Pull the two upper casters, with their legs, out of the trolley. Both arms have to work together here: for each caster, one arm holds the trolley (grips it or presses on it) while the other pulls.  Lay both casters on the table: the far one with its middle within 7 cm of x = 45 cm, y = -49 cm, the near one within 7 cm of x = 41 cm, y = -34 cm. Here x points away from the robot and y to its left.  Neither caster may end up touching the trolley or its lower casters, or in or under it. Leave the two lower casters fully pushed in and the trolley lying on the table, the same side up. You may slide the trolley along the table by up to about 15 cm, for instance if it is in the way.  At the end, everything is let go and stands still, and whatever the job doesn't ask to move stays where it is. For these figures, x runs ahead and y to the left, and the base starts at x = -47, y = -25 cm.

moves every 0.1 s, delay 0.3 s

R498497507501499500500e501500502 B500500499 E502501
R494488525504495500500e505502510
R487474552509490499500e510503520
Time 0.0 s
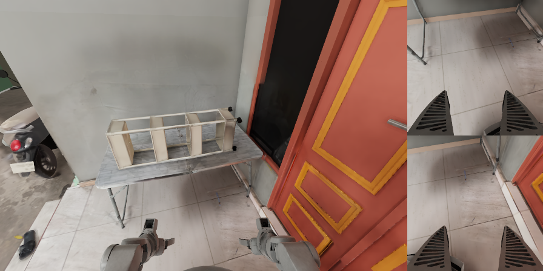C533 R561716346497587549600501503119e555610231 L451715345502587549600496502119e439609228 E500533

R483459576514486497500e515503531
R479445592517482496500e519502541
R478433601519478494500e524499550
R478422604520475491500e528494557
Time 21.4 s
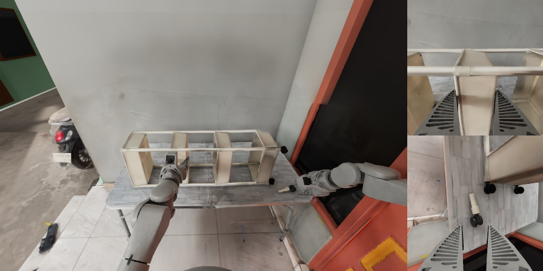C532 R621666391498585552499448585054e626567264 L470633407499534594600500501082e445608246 E500533

R496485506502500501500e501498499
R490470512504501501500e502497497
R486458513505501501500e504495495
R482449513506501501500e504493494
R480443511506500500500e505492493
R478440507506500500500e505491493
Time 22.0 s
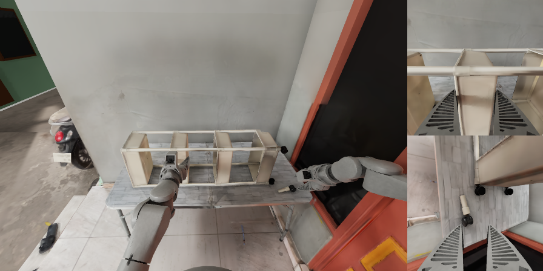C532 R618654396498582557501443582054e627566263 L471633407499534594600500501082e445608246 E500533

R477439504507499499500e505490493
R478445500506499499500e505489493
R480455496504499499500e504490495
R483465496503499499500e503492496
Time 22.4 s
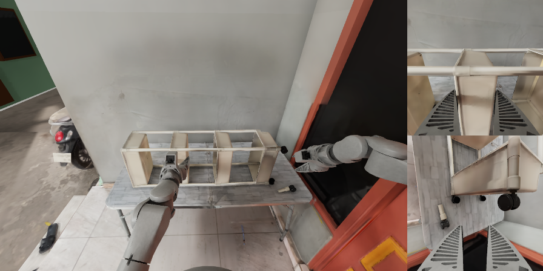C532 R610626401498575566501434575054e629562261 L471633407499534594600500501082e445608246 E500533

R488480496502499499500e502496497
R495493498e501498498
hold
hold
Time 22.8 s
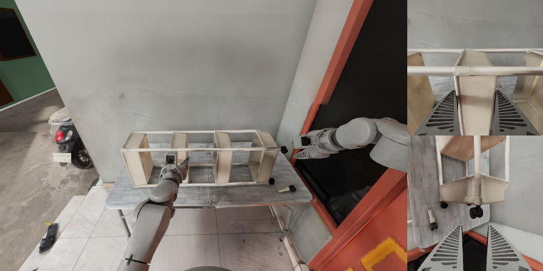C532 R603611401498571570499430571054e630559260 L471633407499534594600500501082e445608246 E500533

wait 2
R496504503
R492507506
R490503510
R490502512e486528510
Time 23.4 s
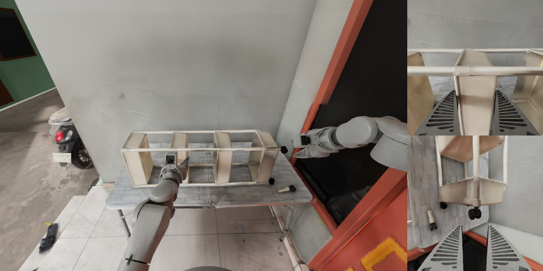C532 R603613400499572570498430572054e630560260 L471633407499534594600500501082e445608246 E500533

R491503512e484529510
R488507510
R492507510
R496506511
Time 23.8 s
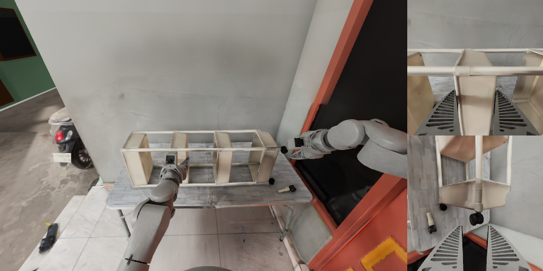C532 R600615403499571570498430571054e626567263 L471633407499534594600500501082e445608246 E500533

R498503508500501501460
R499501506500501501460
R501500503501500500464
R501501501500500500472
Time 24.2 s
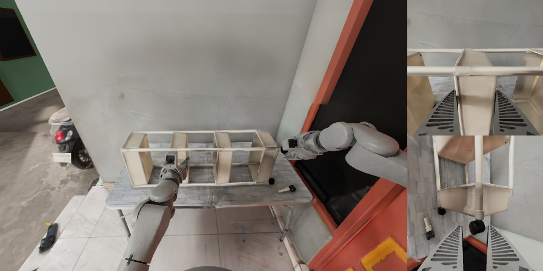C532 R597618406499571570499430571037e623571265 L471633407499534594600500501082e445608246 E500533

R501501500500500500472e497505500
R501500500500500500472e497505500
R506501500
R513501500
